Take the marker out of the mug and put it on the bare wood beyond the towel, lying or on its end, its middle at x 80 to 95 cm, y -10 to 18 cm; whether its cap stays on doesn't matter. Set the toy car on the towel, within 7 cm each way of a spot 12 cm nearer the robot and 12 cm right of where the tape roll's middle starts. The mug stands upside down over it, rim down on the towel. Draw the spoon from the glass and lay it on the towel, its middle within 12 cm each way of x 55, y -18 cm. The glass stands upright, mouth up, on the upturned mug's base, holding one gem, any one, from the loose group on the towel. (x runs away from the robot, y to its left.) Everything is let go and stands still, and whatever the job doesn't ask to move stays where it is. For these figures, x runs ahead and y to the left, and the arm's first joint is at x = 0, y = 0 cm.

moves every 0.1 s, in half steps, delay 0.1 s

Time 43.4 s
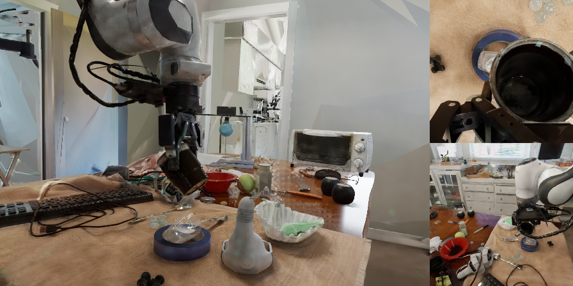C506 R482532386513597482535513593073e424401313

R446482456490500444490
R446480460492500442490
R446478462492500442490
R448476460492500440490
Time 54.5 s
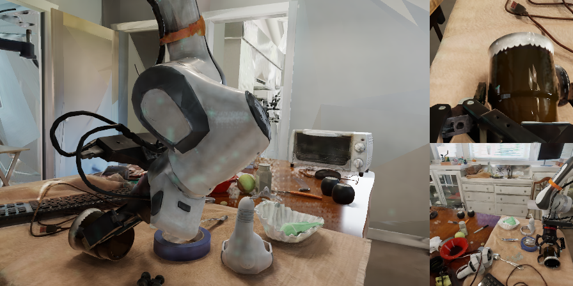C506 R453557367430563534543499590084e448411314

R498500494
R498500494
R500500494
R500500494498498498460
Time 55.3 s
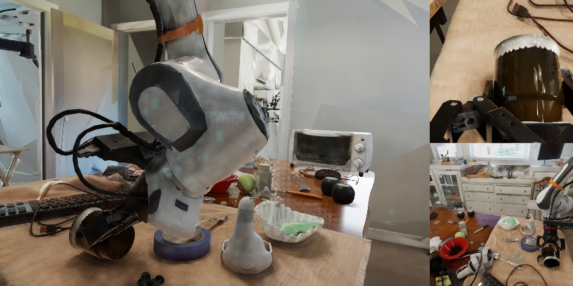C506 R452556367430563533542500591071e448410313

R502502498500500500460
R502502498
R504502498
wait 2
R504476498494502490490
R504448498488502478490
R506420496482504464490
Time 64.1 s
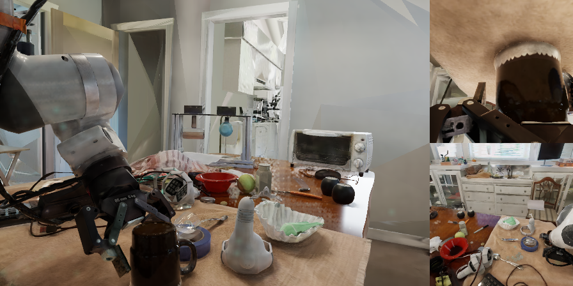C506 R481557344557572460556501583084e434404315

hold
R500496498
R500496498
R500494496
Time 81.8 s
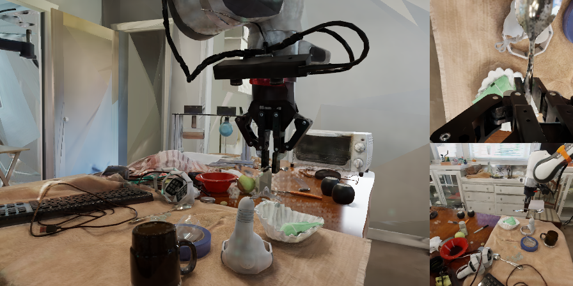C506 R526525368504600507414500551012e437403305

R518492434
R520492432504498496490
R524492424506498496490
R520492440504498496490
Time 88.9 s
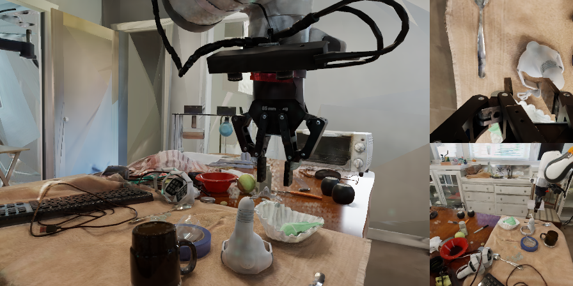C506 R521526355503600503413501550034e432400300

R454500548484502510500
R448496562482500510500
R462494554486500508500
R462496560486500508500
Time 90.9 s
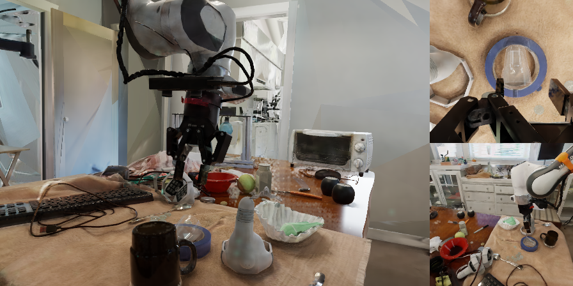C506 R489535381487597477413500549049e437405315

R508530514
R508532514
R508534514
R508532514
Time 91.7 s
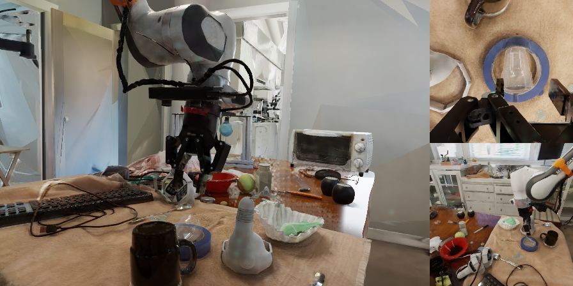C506 R489539381487596477413500549049e439407316

R508512512
R506510510
R504506508
R504500508
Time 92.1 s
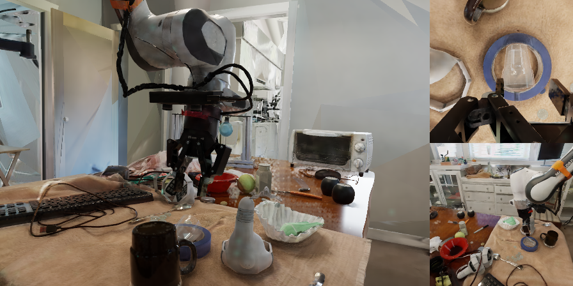C506 R489541382487597477413500550049e440407317

R502498504
R502496502
hold
hold
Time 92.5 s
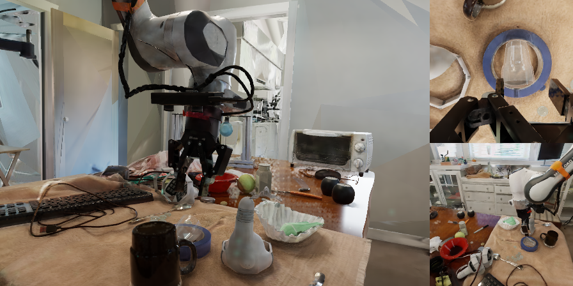C506 R490541383487597478413500550049e440408318

R498498496
R498498496
R498498496
R498498496
R498498496
R498498496
R498498496
R498498496
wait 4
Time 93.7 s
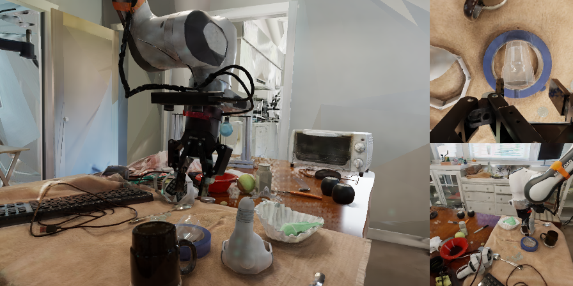C506 R489541382487596477413500550049e441408318

hold
R496528492
R494554484
R492560484
R492572488
R494572492
R496568494
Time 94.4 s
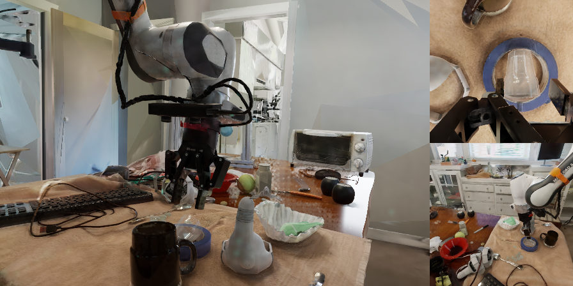C506 R488548379486596475413500549049e442410319

R496560496
R498548498
R498542500
R498536502
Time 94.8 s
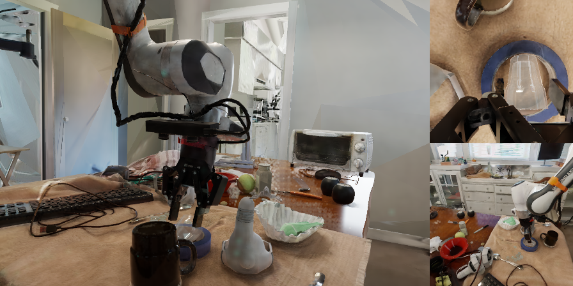C506 R487555377486596475413500549049e445412321

R498534502
R498532502
R498532502
R498532502
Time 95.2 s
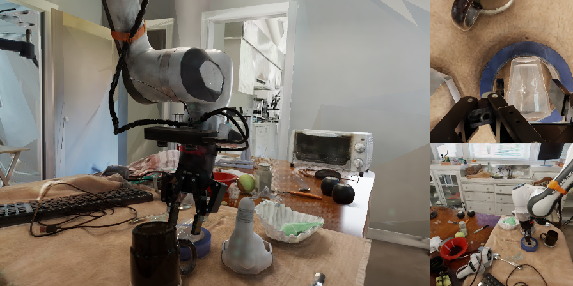C506 R487558377486596475413500549049e446413322

R498528504
R500522504
R500518504
R500514506
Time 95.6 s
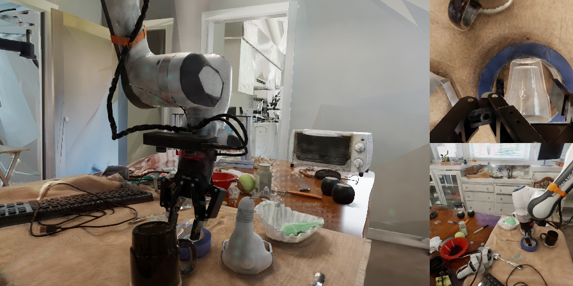C506 R487560376486596475413500549049e447413322

R500512506
R500512506
R500512504
R500508502
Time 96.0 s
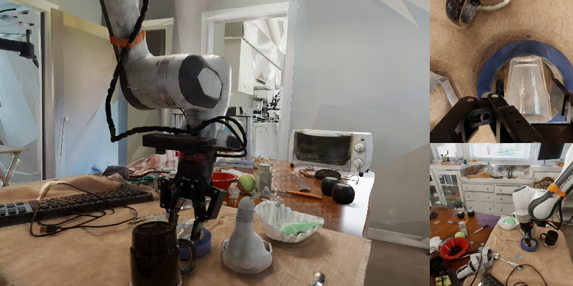C506 R487561377487596477413500550049e447414322

R500504500
hold
hold
hold
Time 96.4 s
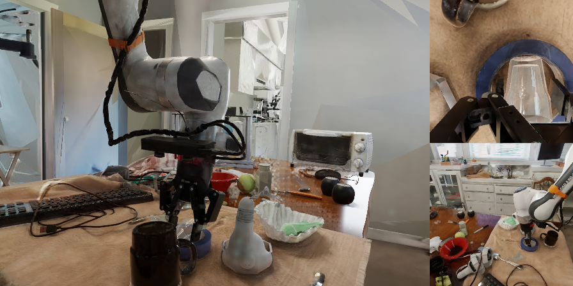C506 R487562377487597477413500550049e447414322

R502502500
R502504502
R502504502500498500460
R502504502500498500460
R500504502500498502460
R500504502500500502460
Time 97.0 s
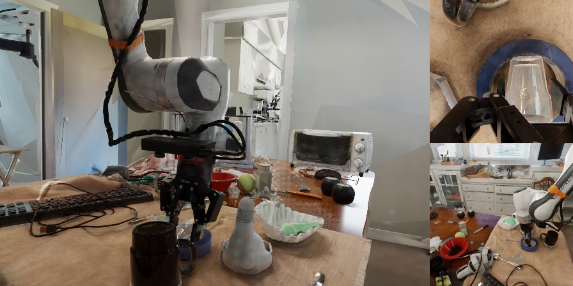C506 R487562377487597477413500549047e447414323

R500504502500500502460
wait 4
R500482502
R500464502
R500426502
R498392500
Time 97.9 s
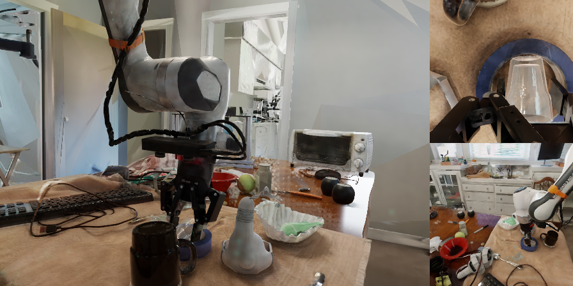C506 R487561378488597477413501549047e446413322

R496374496
R492372492
R488402488
R484436488
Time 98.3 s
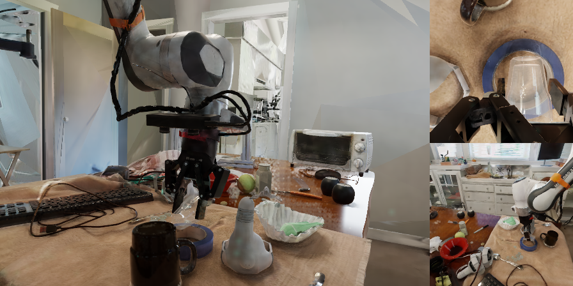C506 R489547379488597477413501550047e442409319

R482462486
R482476486
R482480486
R482480486
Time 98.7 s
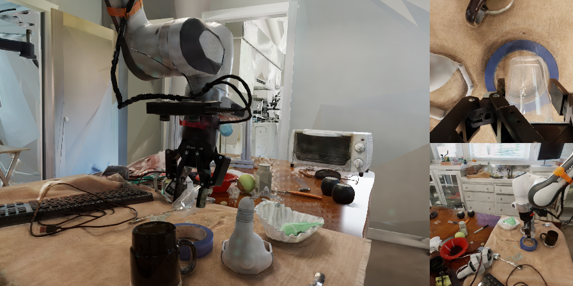C506 R489545379488597477413501550047e440408317

R486480488
R490480490
R494486492
R496492496
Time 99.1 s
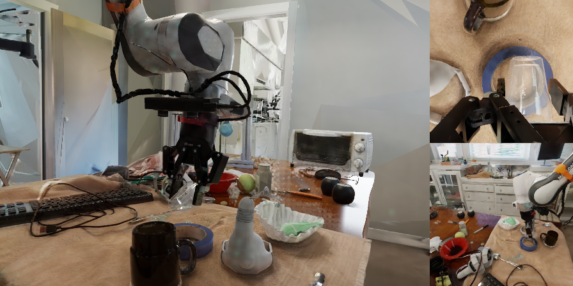C506 R487543377486596477413500549047e439407316

hold
hold
R502504502
R502504504
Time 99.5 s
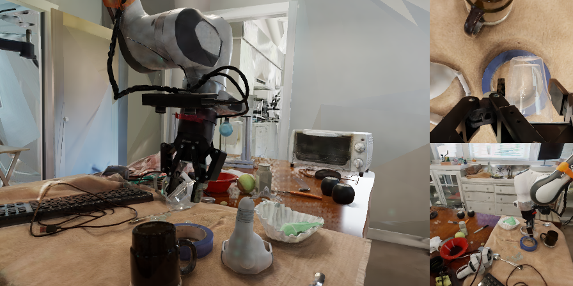C506 R486542377487596477413500549047e438406315

R502504504
R502504504
R502504504
R502504504
R502504504
R502504504
R502504504
R502504504
R504504504
R504504504
R504502504
R504500504
R504500504
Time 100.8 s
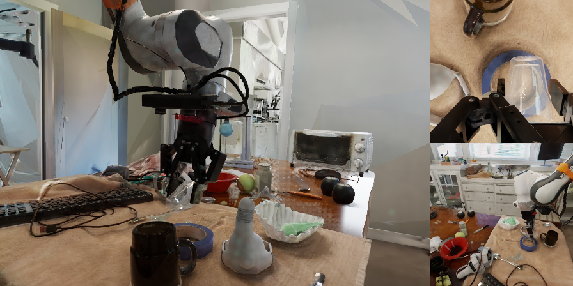C506 R486543377486596477413500549047e438406315

R504500504
hold
hold
hold
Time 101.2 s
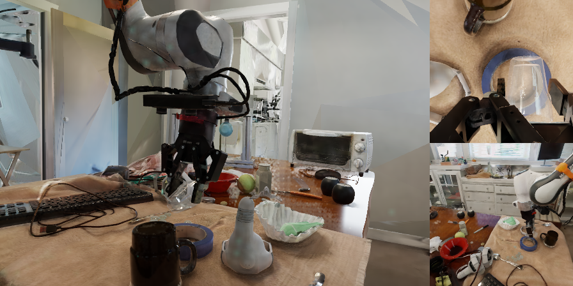C506 R487542377486596477413499549047e439406315

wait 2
R500492496502506492490
R500486492504514484490
R498474484508524474490
R494462472510532464490
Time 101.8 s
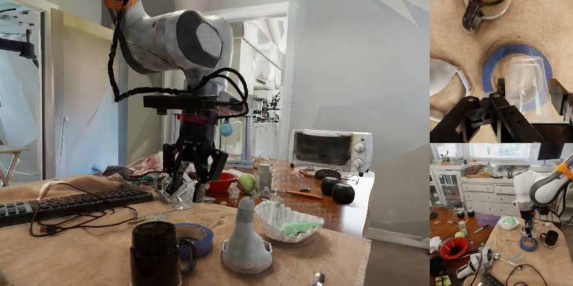C506 R488543379489597480416501554047e437405314

R490452462510534458490
R486444456510536456490
R484442454510536456490
R482444454510538456490
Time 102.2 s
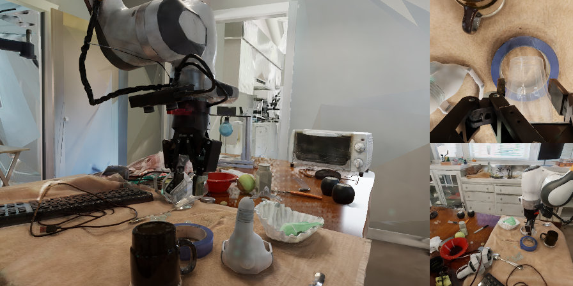C506 R488538377504599486429512569047e430401309

R484448454512538456490
R484452454512538456490
R484458454512536456490
R484462454512536456490
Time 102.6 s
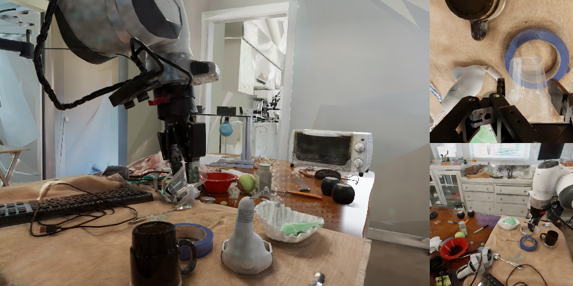C506 R488532373522597489447521582047e421398303

R482468454512536456490
R482472452512536456490
R486476448512536456490
R490480446512536456490
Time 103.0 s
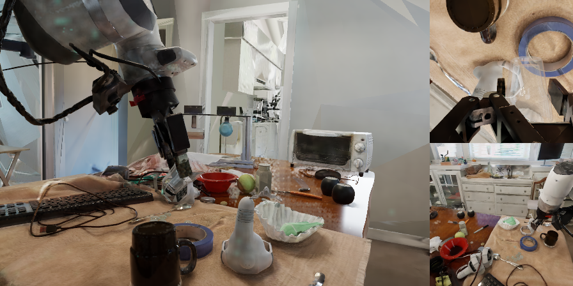C506 R486529369539591488468526591047e414396299

R492484444510536454490
R494486442508536454490
R496486438506536454490
R500484438506536452490
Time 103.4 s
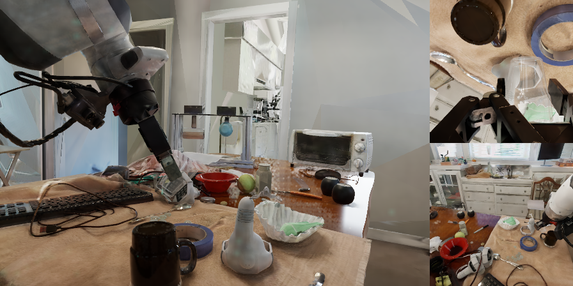C506 R484530364553583485490524597047e409396298

R502484438506536450490
R504484440506536450490
R504484442506536450490
R504486446506536452490
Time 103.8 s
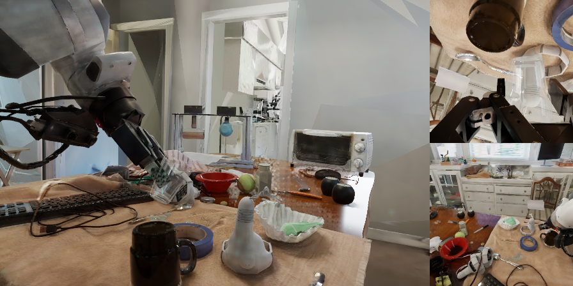C506 R483529356566571476514520597047e408396299

R504490448506536452490
R502494454506532456490
R502496468504524466490
R504496476502520470490
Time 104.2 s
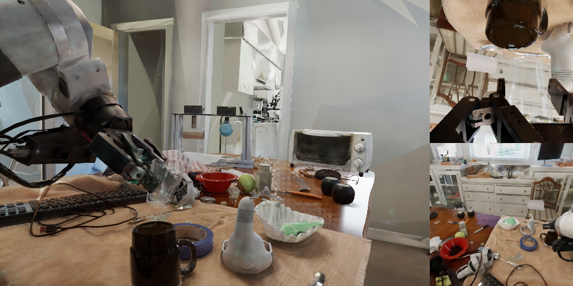C506 R483529349574558465534513593047e410397302

R506494482502516472490
R506492486502516470490
R504492490502514474490
R504492490502514474490
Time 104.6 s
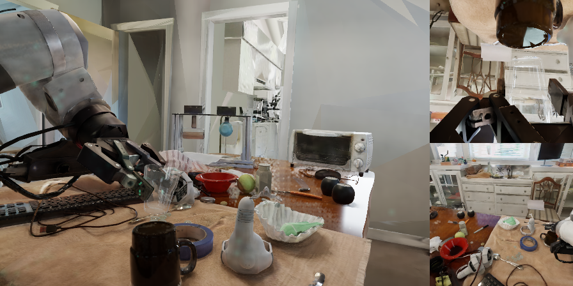C506 R482529345576551459544507589047e414398306

R504492490502514474490
R506492494500510478490
R506492500500506484490
R506490504498500488490
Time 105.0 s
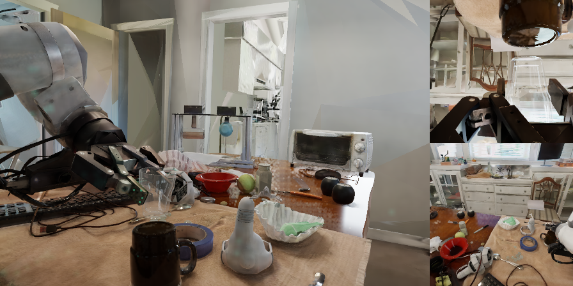C506 R482530343576545454551502586047e418399310

R508488506498498490490
R508486506498498490490
R508484506498496490490
R506488506498496494490
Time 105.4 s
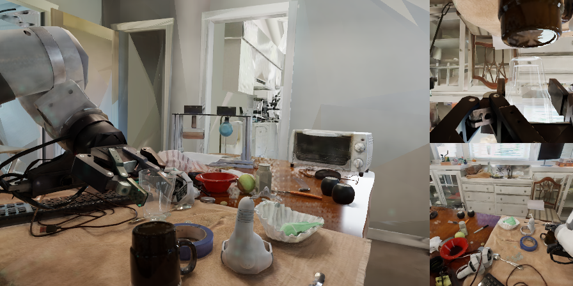C506 R482529343577543453551501586047e420399311

R502492504
R502496500
hold
hold
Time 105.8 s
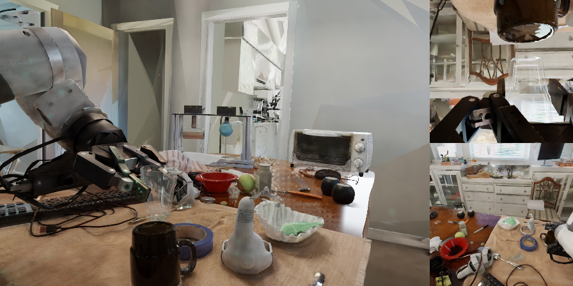C506 R483529344579542454550500587047e420400311

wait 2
R498510500
R496516502
R494522502
R494526502
R496520504
